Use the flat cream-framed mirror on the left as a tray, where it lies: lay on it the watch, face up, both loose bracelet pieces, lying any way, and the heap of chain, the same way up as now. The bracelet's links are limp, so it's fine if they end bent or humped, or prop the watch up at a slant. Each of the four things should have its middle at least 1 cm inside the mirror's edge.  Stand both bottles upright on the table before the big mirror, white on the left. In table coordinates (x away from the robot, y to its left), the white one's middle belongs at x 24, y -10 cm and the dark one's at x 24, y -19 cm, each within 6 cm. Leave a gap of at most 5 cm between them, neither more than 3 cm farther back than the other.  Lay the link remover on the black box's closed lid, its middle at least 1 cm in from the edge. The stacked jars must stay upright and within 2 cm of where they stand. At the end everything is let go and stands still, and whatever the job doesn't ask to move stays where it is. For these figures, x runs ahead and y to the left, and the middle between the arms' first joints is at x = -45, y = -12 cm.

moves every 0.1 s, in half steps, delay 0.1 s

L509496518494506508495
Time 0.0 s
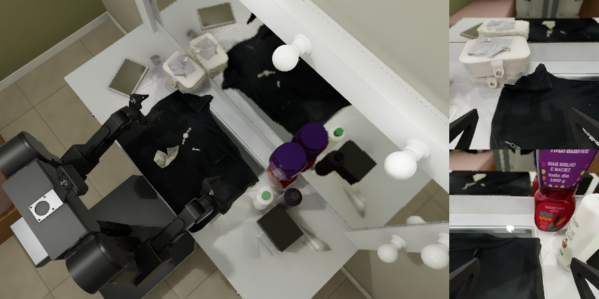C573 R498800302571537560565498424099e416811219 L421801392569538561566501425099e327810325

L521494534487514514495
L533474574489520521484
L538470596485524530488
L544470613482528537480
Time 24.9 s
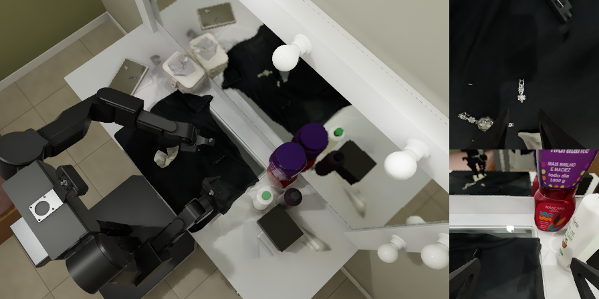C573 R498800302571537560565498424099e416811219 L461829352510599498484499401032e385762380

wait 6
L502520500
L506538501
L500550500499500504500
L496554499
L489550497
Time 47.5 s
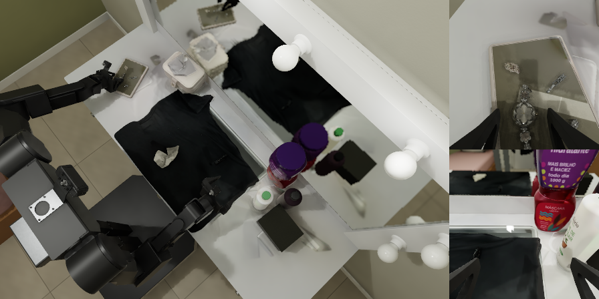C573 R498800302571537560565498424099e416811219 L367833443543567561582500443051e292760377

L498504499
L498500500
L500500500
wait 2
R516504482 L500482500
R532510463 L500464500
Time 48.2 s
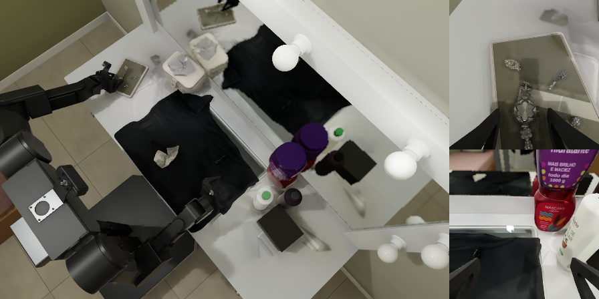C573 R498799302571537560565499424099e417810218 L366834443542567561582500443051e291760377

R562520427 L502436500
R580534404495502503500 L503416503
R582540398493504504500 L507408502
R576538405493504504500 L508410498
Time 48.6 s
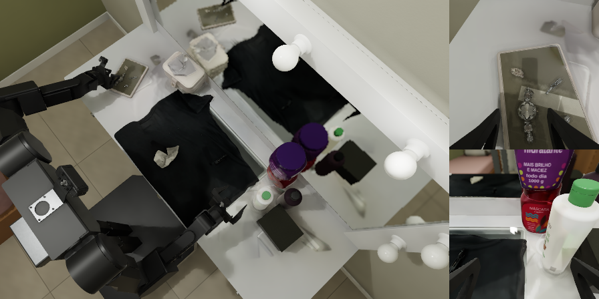C573 R509801291570535562566500425099e422807209 L365823443541568561583500444051e289754378

R553534431495504505500 L509430494
R541528447495504503500 L507444496
R518522473 L505472495
R508518484 L503488495e495498495
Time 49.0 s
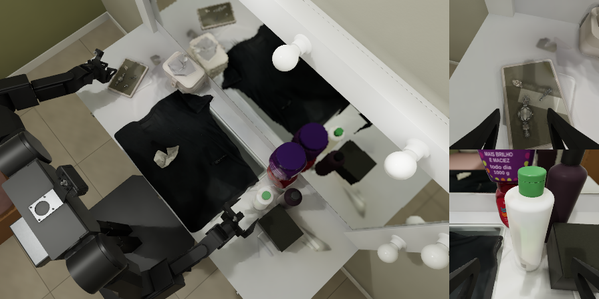C573 R519804280570537561566500425099e427803201 L366811443542567561582500443051e286746379

R502512489 L501498496e497504495
R500512490 L503498497
R500512492 L505502495
R502508493 L503500495
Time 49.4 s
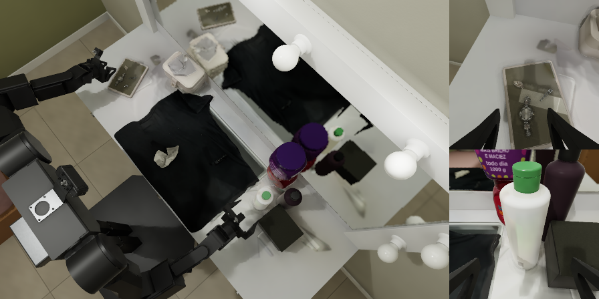C573 R519805279570537561565500424099e427803200 L366810443542567561582501443051e285746379

R503502495 L503500495
L501500498
hold
hold
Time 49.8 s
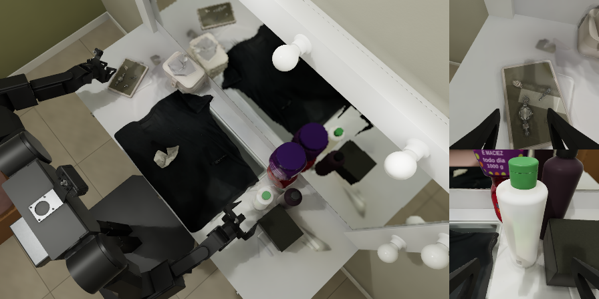C573 R519806279570538560565499424099e427803200 L366810443542567561582500443051e285746379

hold
R514502513
R528506528
R546504546
R555498563
R547500557
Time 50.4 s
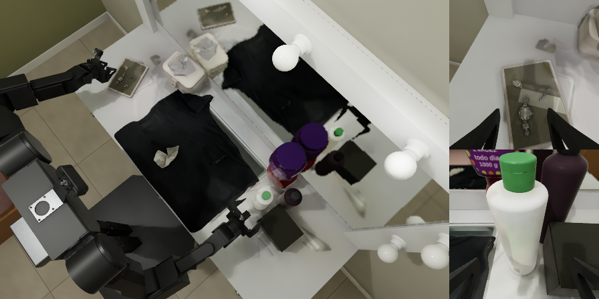C573 R525807282571538559565500424099e432803204 L366810443542567561582500443051e285746379

R536506547
R528506538
R525502535
R521496534
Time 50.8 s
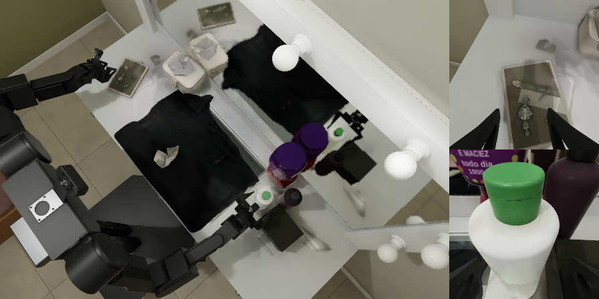C573 R532808288571539559564499424099e439803210 L366810443542567561582500443051e285746379

R519496535
R511494528502498500460
R503494522502498500460
R498496517502498500460
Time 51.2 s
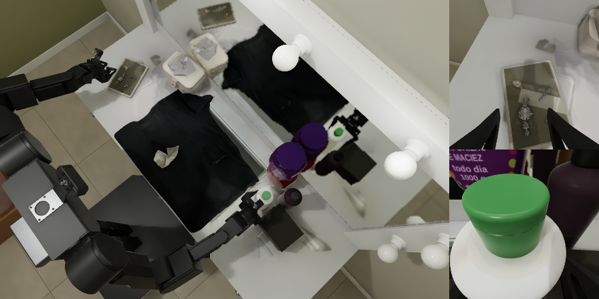C573 R536808291571538559564499424075e443802213 L366810443542567561582500443051e285746379

R499496515502498500460
R499496515500498500460
R499498513500500500460
R499496513502500500460
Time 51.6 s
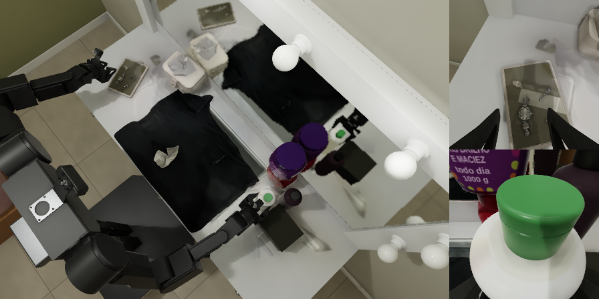C573 R536808292571538560565499424060e443802214 L366810443542567561582500443051e285746379

R497488511
R495480512
R497470511
R497460511
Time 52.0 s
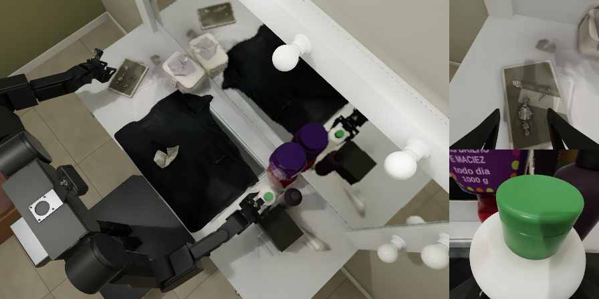C573 R536808292570540559564500423060e443802215 L366810443542567561582500443051e285746379

R495448512503498495490
R497434513504498493490
R499424513506498490490
R503414514507498488490
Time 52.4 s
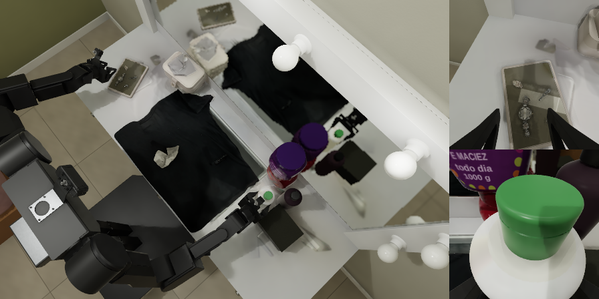C573 R535807293569544558564500423060e444802215 L366810443542567561582500443051e285746379

R503424512509498487490
R504442507507498488490
R503454503506500490490
R502458501506500490490
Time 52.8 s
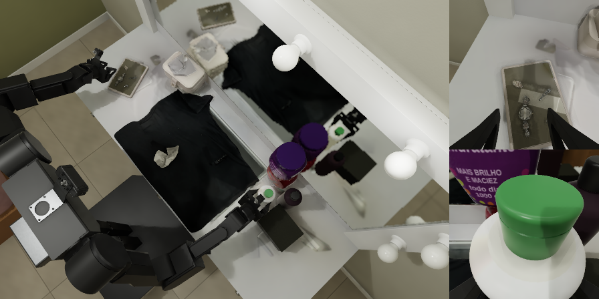C573 R535803294569543559565500424060e445802216 L366810443542567561582500443051e285746379

R503458503504500491490
R502458501504500491490
R501464504504500493490
R502476501
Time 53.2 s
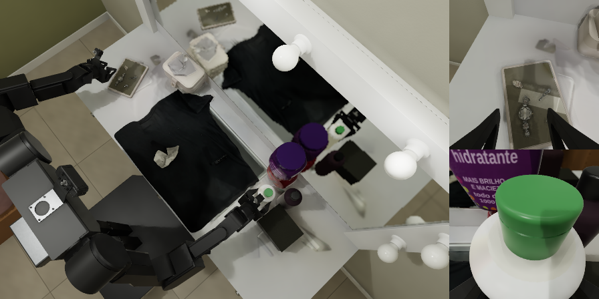C573 R535800295569540560565500424060e445802216 L366810443542567561582500443051e285746379

R502488500
R501496498
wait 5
R492500508
R484500518500498500490
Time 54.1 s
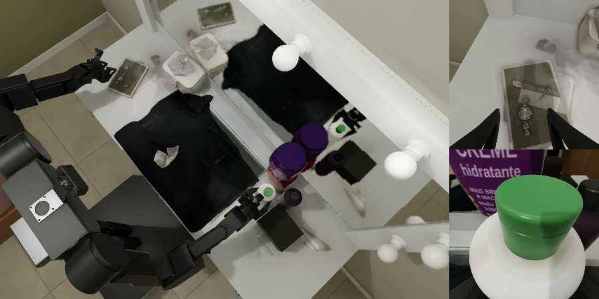C573 R535797295570539560565500424060e445802216 L366810443542567561582500443051e285746379

R464500540
R450504556500494502490
R429504579503490503490
R420504587502490501490
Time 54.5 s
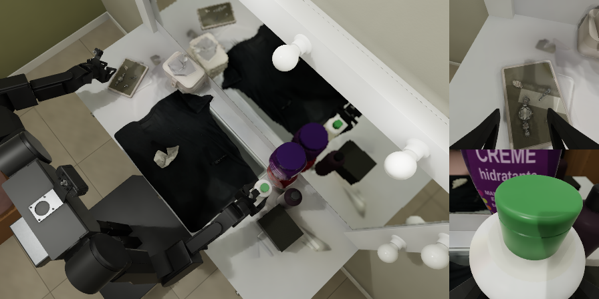C573 R530796300570539560565499424059e443803220 L366810443542567561582500443051e285746379

R417504597502490501490
R412506604500488502490
R419504615500488502490
R431498620502488501490
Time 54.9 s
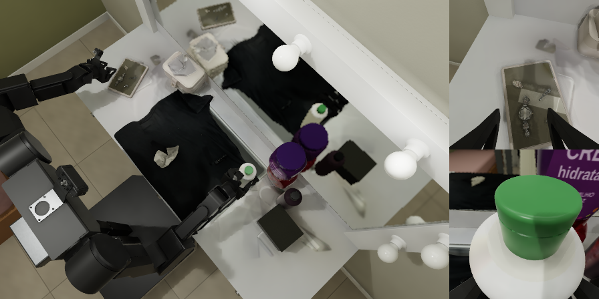C573 R518797315568539562568498427059e438807229 L366810443542567561582500443051e285746379

R448496624505488503490
R459512625501490504490
R471524625497492505490
R472528630496490507490
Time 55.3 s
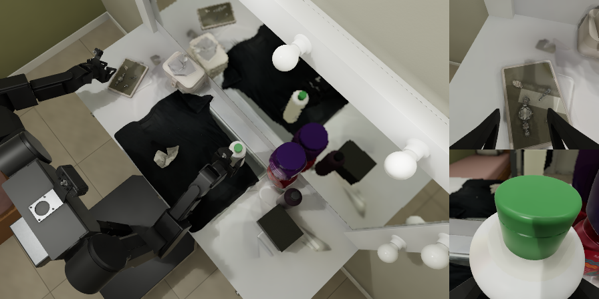C573 R508794339565536567572499431059e437806246 L366810443542567561582500443051e285746379

R478524631495490505490
R481522632497490505490e539462583
R480526630495490505490e542454578
R480528628492486502490
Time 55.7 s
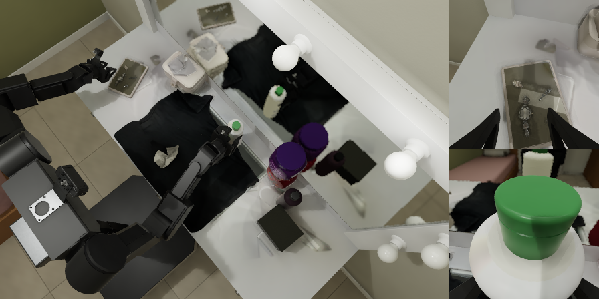C573 R507795362562536570575500434059e442801263 L366810443542567561582500443051e285746379

R481528614495490505490
R476528605493492506490
R477534582493492506490e522456554
R481540564495494503490e524460539
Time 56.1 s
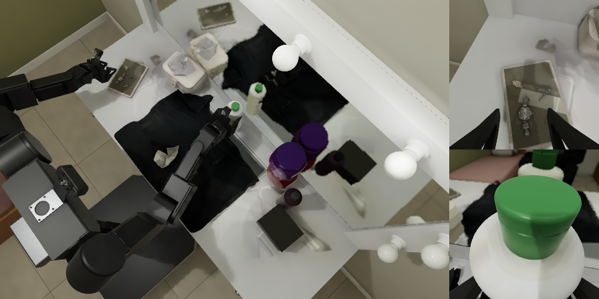C573 R506795380559536572577500437059e447793275 L366810443542567561582500443051e285746379

R487550538491494498490
R491560521490498502490
R489554513493498504490
R483540514497496505490
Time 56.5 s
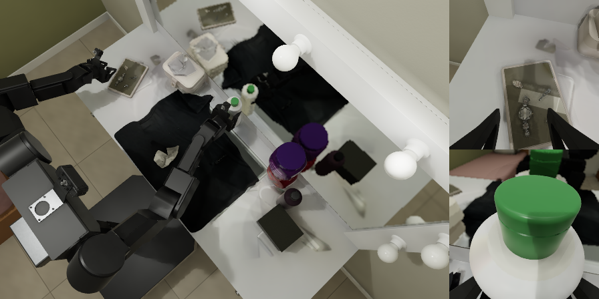C573 R506802387558537573578499438059e450788280 L366810443542567561582500443051e285746379

R481526515e510490506
R481522515e512488505
R488524511493496496490
R500524502
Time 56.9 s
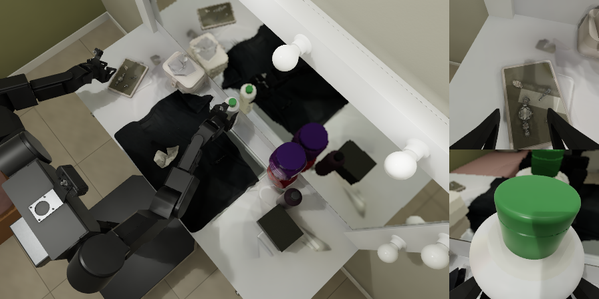C573 R503806389556537574579501439059e451787280 L366810443542567561582500443051e285746379

R499520502496498499539
R495516503496498501539
R495514503496498501533
R492524500494498501513
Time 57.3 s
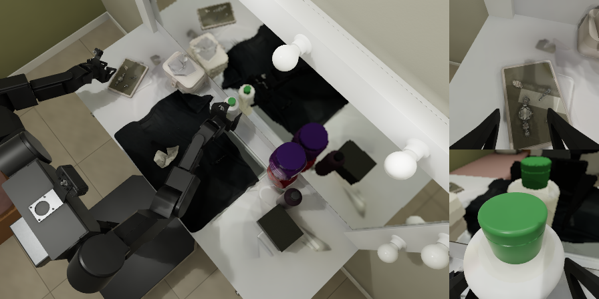C573 R505805389557535574579500439090e452786281 L366810443542567561582500443051e285746379

R487534497493498504500
R486536495493498504500
R488532495493498504500
R491528496495500503500
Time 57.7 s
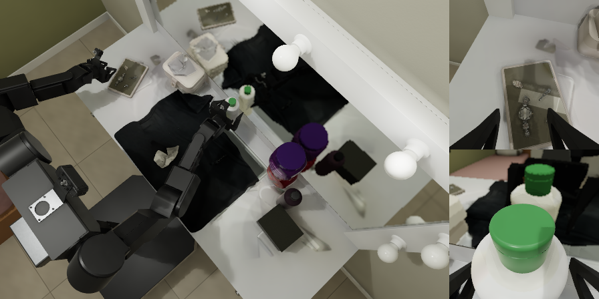C573 R505804390557535574579500439096e452786281 L366810443542567561582500443051e285746379

R495524495
R493522496
R495514497
hold
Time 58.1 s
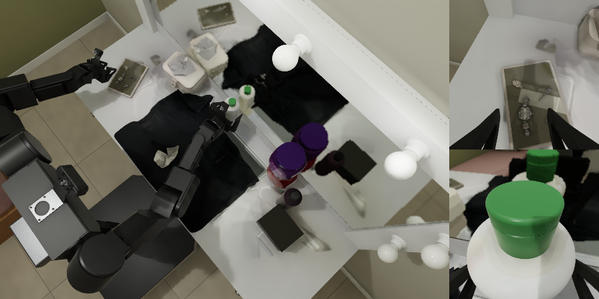C573 R504808389556538574579500439096e452787281 L366810443542567561582500443051e285746379

hold
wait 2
R488498486
R473498474
R454486456
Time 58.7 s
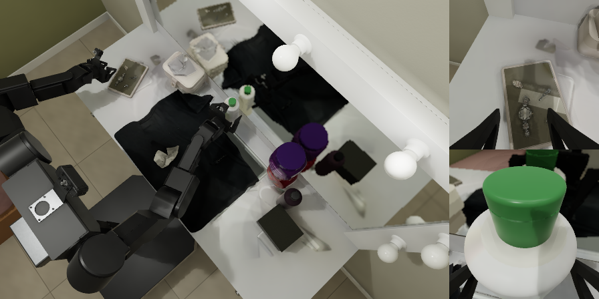C573 R502809388556540573579500439096e451788279 L366810443542567561582500443051e285746379

R455474443505500497500
R457462432507502494500e488542427
R454458431507502494500e490538426
R471458431507500494500
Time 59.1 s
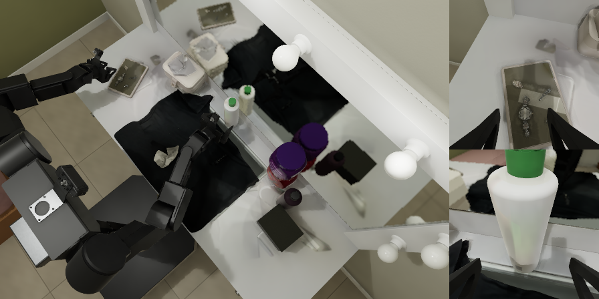C573 R493810375557541571578499437096e446797268 L366810443542567561582500443051e285746379

R493464430509502496500
R529466415507504496500
R553472398505506497500
R576474383505508497500
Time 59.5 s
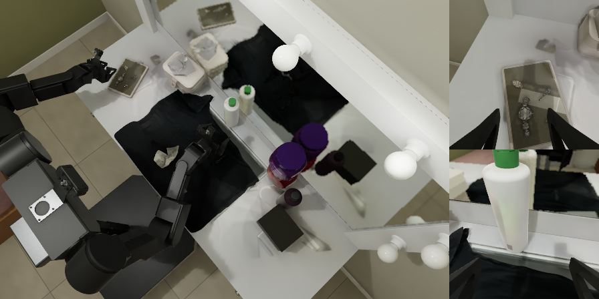C573 R492808361558540571577499437096e445802253 L366810443542567561582500443051e285746379

R582474379503508497500
R582472379503510495500
R580470382505508495500
R576474381505508497500
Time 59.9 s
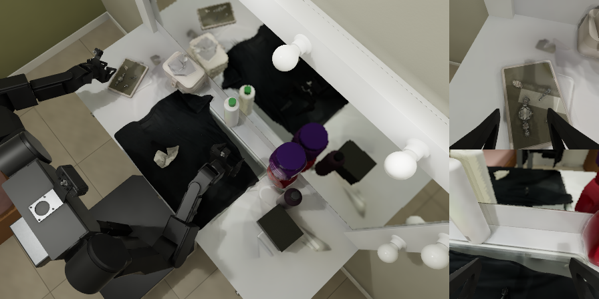C573 R505807341562540568574499433096e450802237 L366810443542567561582500443051e285746379

R581476375503510495500
R578476380503508495500
R578474382501508496500
R580474380501508496500
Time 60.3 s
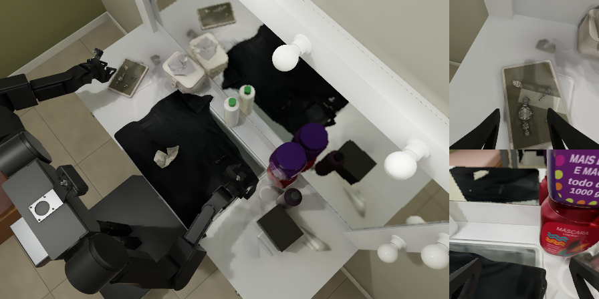C573 R520807318564540566571500430096e453798218 L366810443542567561582500443051e285746379

R580476380503508495500
R580484380499510496500
R580494380498510499500
R566496399498508499500
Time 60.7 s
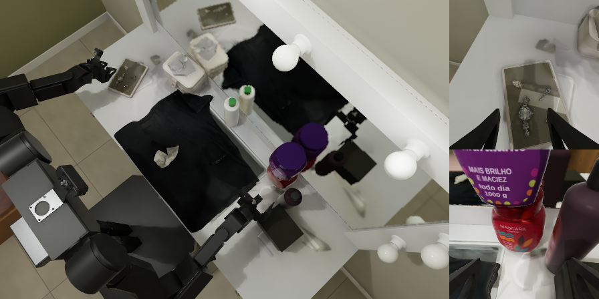C573 R536803293567538563568500427096e456790202 L366810443542567561582500443051e285746379

R557496414498508499500e500480465
R534496446e496492483
R524496463502506500500
R510500483
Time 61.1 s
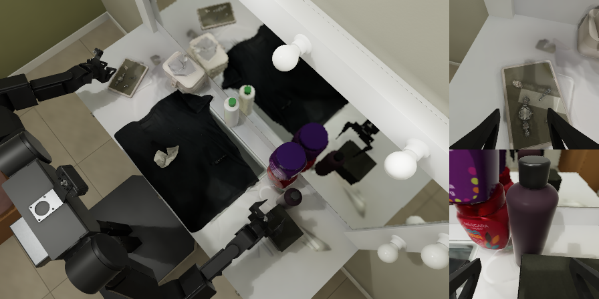C573 R544803280570538561566499425096e456786195 L366810443542567561582500443051e285746379

R507496488
R506492490
R506490492
R506490492
R506492492
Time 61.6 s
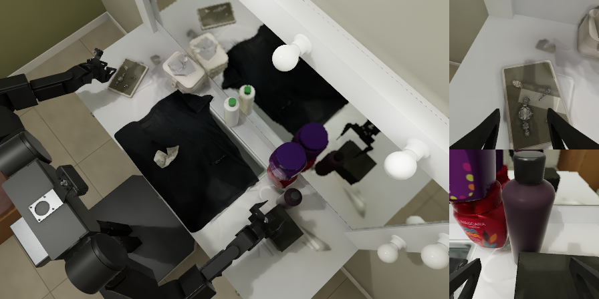C573 R545804279570538560565500424096e456786195 L366810443542567561582500443051e285746379

R505492495
R501496498
hold
hold
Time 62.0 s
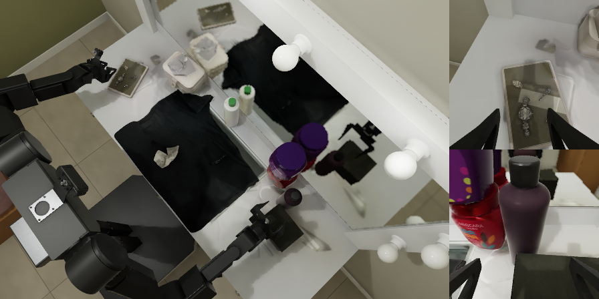C573 R545803278570538560565499424096e456786194 L366810443542567561582500443051e285746379

R515500513
R529504528
R550504545
R554502561
R545510559
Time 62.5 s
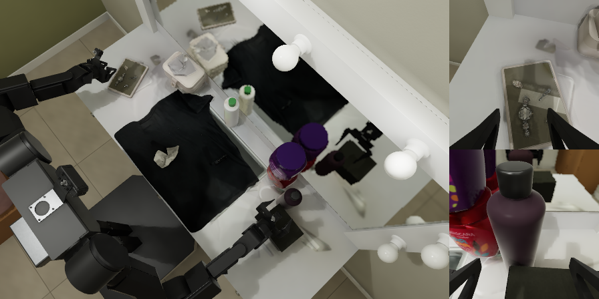C573 R553803281571537560565499424096e461785199 L366810443542567561582500443051e285746379

R535516549
R528514538
R524508537
R521504536
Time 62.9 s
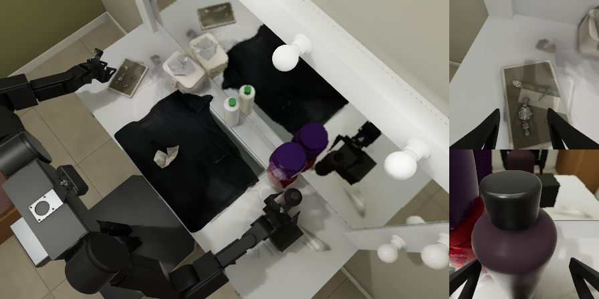C573 R559804287571538559564499423096e466784207 L366810443542567561582500443051e285746379

R519502535
R509502527500498502460
R501502522500498500460
R498502517500498500460
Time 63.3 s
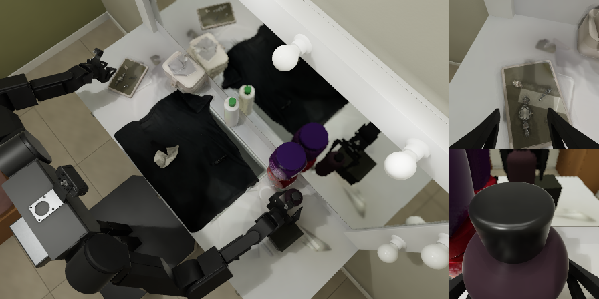C573 R563804291571537560565500424074e470783212 L366810443542567561582500443051e285746379

R499502515498500500460
R499502515498500500460
R498502515500500500460
R497502511500498502460
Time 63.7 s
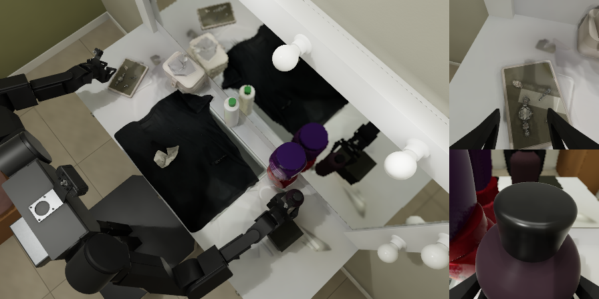C573 R563804291571537560565499424063e470783212 L366810443542567561582500443051e285746379

R500494510
R504486509
R508478506
R512468505
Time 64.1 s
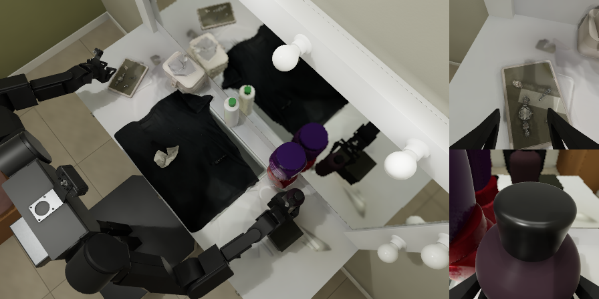C573 R564804292570539559565499424063e471782213 L366810443542567561582500443051e285746379

R518458506
R524446504
R522434505505500495490
R522420505506500492490
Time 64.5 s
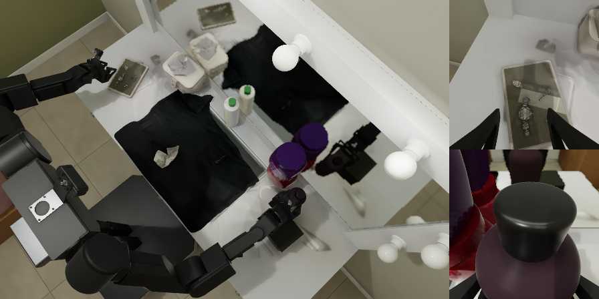C573 R565804293569543559565500424063e472781214 L366810443542567561582500443051e285746379

R517400504506500490490
R515382501507500488490
R515364501509498485490
R515356501509498485490
